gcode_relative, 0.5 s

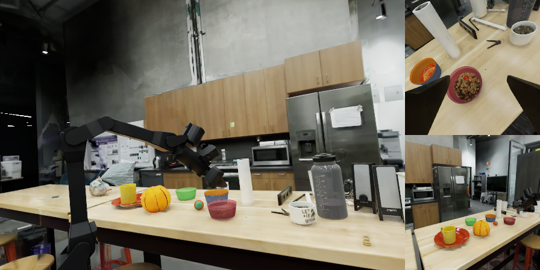R 399 -221 155, 70 -35 -62, -61 -75 -26, 86. Camera -308 -549 285, 88 47 5, 47 -88 -10

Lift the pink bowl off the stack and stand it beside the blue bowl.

M2
